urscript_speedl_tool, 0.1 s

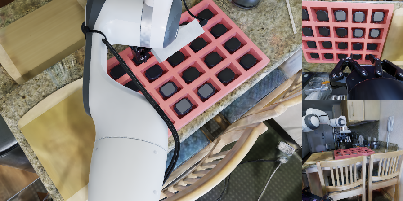R 8 700 418, -1 100 1, -80 0 -61, 67. Camera 848, 0 94 35, 100 0 0

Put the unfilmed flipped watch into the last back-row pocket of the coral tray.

speedl(in_tool([0.005, -0.002, -0.002, -0.02, 0.00, 0.00]), a=5)
rq_move(63)
